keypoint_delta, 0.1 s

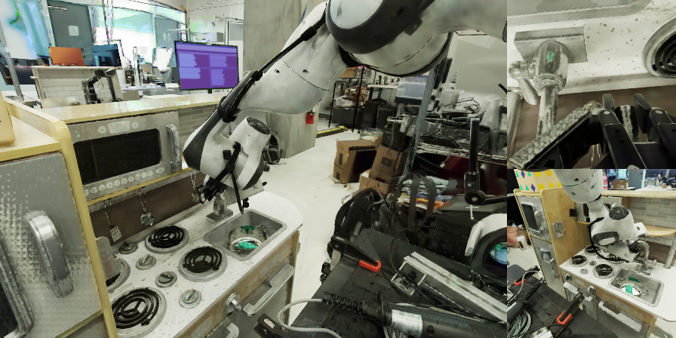R -140 412 753, -46 81 38, -67 -3 -75, 21. Camera 529, 1 37 93, 100 -3 0

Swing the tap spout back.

R478497497516500506538503543
